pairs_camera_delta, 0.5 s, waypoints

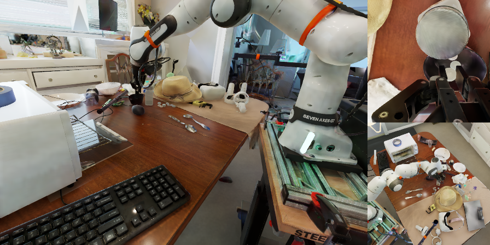R -263 -180 1027, -18 77 61, -34 54 -77, 19. Camera 356, 8 -91 -42

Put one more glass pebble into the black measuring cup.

position x=-12 y=+18 z=+16 rotation rx=+0.5 ry=-0.1 rz=+1.2 grip=-19
